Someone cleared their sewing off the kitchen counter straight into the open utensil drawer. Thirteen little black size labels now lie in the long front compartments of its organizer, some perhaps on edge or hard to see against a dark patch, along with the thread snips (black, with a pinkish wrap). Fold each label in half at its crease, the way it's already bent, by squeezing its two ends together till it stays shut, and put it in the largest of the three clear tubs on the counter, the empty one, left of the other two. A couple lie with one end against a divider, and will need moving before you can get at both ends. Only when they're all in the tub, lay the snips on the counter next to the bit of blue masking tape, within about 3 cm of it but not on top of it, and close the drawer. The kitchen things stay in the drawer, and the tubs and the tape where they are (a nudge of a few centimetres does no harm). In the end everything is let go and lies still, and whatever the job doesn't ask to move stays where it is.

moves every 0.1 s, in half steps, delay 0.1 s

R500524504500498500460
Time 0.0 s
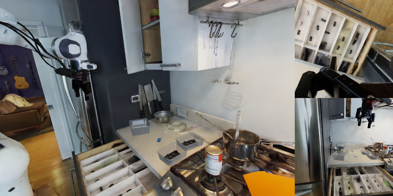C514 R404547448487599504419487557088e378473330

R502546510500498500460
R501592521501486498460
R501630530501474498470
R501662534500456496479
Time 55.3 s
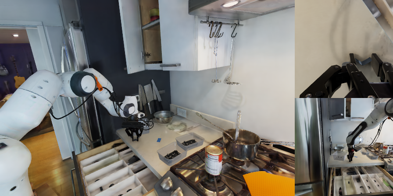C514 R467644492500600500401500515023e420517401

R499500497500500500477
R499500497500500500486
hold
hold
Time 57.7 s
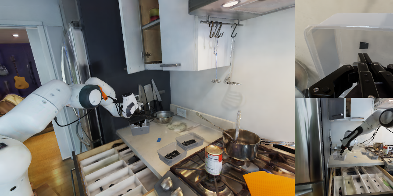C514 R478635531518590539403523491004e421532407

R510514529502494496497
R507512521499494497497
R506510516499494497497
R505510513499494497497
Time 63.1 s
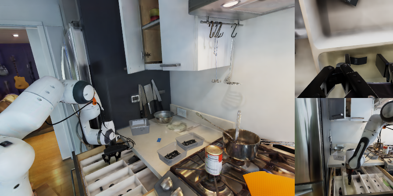C514 R423682478499600499409499458048e412526409

R504504506
hold
hold
hold
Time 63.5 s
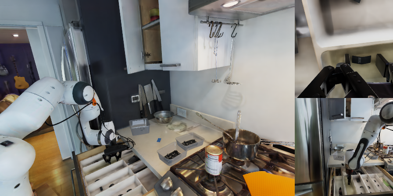C514 R423683479500600500409500459048e411527410

hold
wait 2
R499498497500500500460
R499500497500500500460
R499500497500500500460
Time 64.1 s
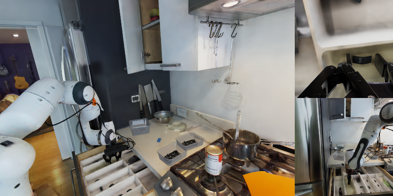C514 R424683479500600500409500459035e411527410

R499500497499500502466
R499500497499500502475
R499500497499500502485
R499500497499500502495
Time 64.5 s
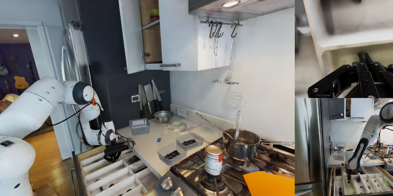C514 R424682479500600500409500459006e411527410

R499500497499500502495
R499500497499500502495
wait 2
R496500498
R495500497
R495500497
R496500498
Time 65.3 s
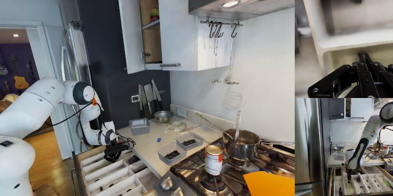C514 R424682479500600500409500459006e411527409

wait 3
R500476500
R502452501
R512406512
R523362520
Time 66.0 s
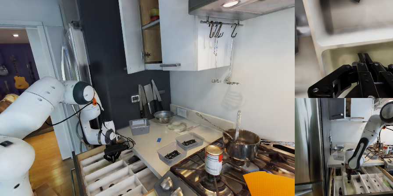C514 R424680480499600500409499459006e412524408

R538328532505506498495
R546310538508514497495
R553312546514524498495
R555322551520534501495
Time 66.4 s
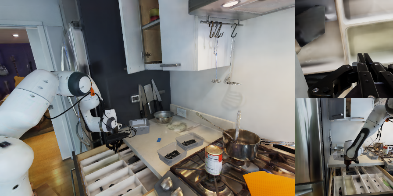C514 R431656489501600504407502463006e412513402

R560336560526546502495
R563350566529554501495
R571362577530558502495
R581370593535560501495
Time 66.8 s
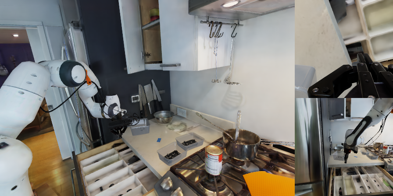C514 R441632499503599517401506485006e412503395

R594386613536560500495
R604400624537560498495
R610438634532554498495
R612474644530546499495
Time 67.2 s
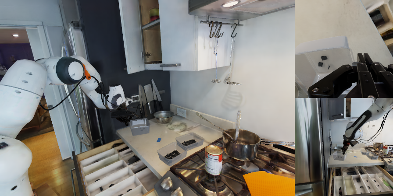C514 R456615512510595530401506514006e413504395

R601536640523536498495
R591584633518528500495
R568612611512518499495
R550618593510510498495
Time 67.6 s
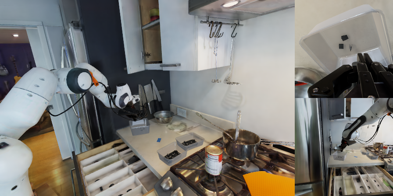C514 R470621526515592536404505528006e417517402

R531594573508506497495
R522566560508506497495
R518536549508506497495
R515516543508506497495
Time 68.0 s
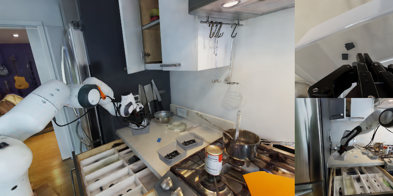C514 R473636532515592536404505529006e419532408

R510502534507504499495
R507496528505504498495
R504494524505504498495
R503494521504504500495
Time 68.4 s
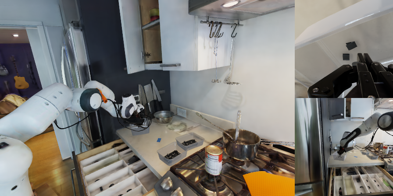C514 R474637534516591537404505529006e420536409

R502496519
R502496519
R501498516
R501500512
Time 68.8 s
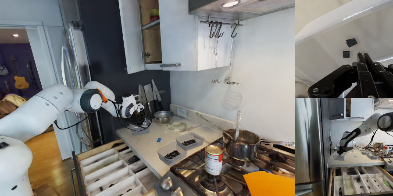C514 R474637535516591539405504530006e420538409

R498500508
hold
hold
hold
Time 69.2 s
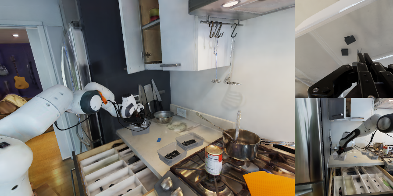C514 R474637536516591539405504531006e419539410

R502498496
R502498496
hold
hold
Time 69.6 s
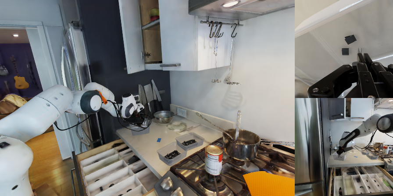C514 R474637536517591539405504531006e419539410

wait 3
R501500489
R503500481
R504500473
R504498469
R502494472500500500514
R499492479501498498511
R494470477501498498509
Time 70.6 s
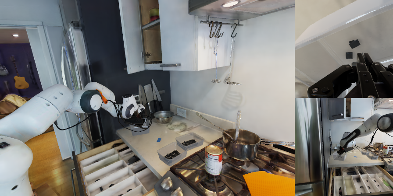C514 R476637534517591538405504532016e420537409

R490450475
R480420450
R470394425
R449396382493490501500
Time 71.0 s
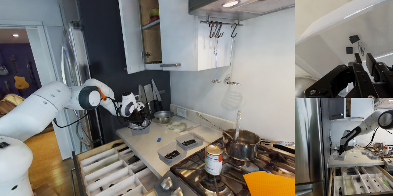C514 R475630532517590539405504532016e419528407

R429406345486484502500
R411440317478474505500
R399470301471466506500
R391506295465458507525
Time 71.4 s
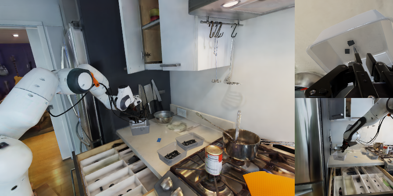C514 R468619515513594533403505525016e416510398

R392528298462452506525
R395550309462450506521
R402564318462450506511
R410582334467454504500
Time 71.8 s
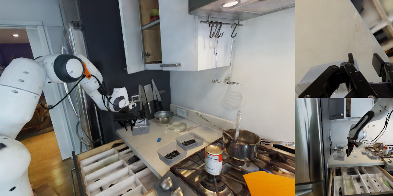C514 R455626490504599515400503504041e414499390

R419594347470456503500
R428612365477464502500
R435622382484472501500
R447634407493480501500
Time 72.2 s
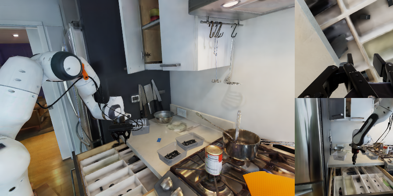C514 R445642470500600500401500489040e414498390

R455646429500484500500
R467636453503488499500
R479624470504490497500
R487590485504490497500
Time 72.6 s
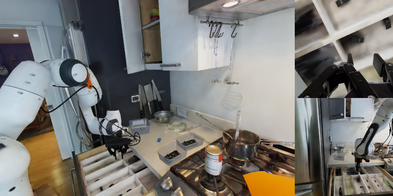C514 R440663460498600498401498486040e416505395

R492564498504492497500
R494532508504492497500
R496514513504492495500
R496502513504492495500
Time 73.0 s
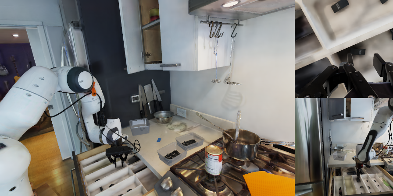C514 R439671458498600498401498486040e418511399

R495500511504492497500
R494500508504494497500
R494502504504494497500
R494502504504494497500
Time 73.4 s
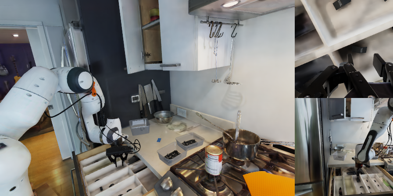C514 R439670460499600499401499484040e418512399

R494502499
R495502496
R496500494
R498498495
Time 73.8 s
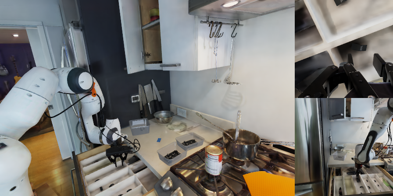C514 R439671460500600500402500482040e418512399

R498498495
R499496497
R499496497
R499496497
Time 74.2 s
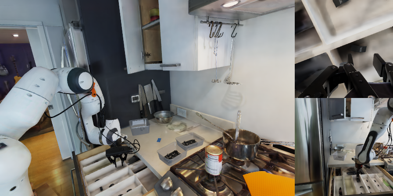C514 R438671459500600500402500482040e418513400

R500496500
R500496500
R500494500
R500508500
R499522497
R499540497
R498558499
R499562502
R501560507
R505550513
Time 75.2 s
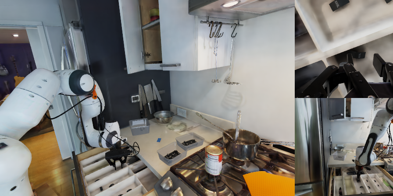C514 R437677457500600500402500482040e418515401

R507542517
R509532518
R507524517
R507520517
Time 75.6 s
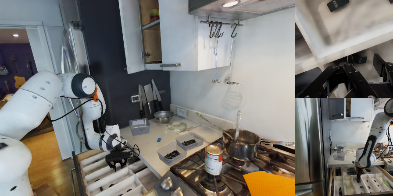C514 R438680457500600500402500482040e418518403

R506518516
R506518514
R505518513
R504518511
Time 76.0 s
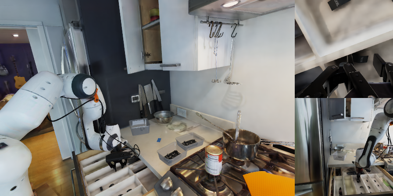C514 R438680458500600500402500482040e419519403

R503514508
R502508505
hold
hold
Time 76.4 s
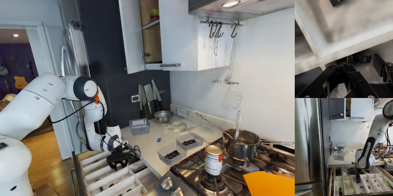C514 R438683460500600500402500482040e419521404

R499496497
R499496497
R499496497
R499496497
R499496497
R499496497
R499496497
R499496497
R499498497499500502460
R499498497499500502460
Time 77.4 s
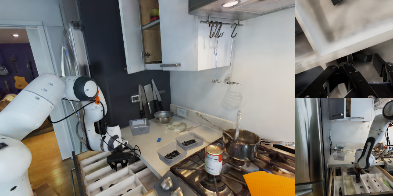C514 R439683460500600500402500482036e419521404

R497498496499500502464
R498500495499500502474
R497500496499500502484
R497500496499500502493
